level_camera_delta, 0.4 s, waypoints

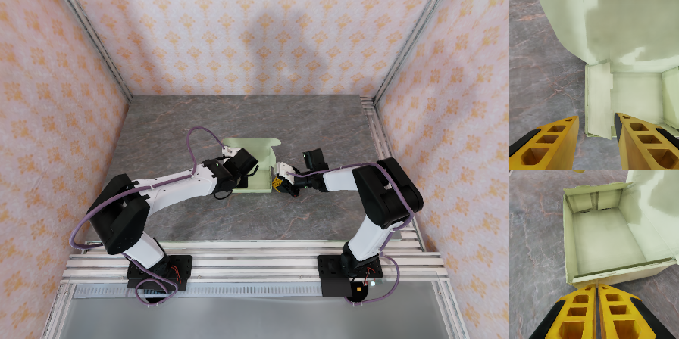R 78 821 397, -81 58 13, 16 0 99, 0. L -70 763 403, 3 85 53, 100 -3 0, 36. Camera 851, 0 87 49, 100 0 0

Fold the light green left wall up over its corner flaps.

R500500500500500500500 L491515503501500506501
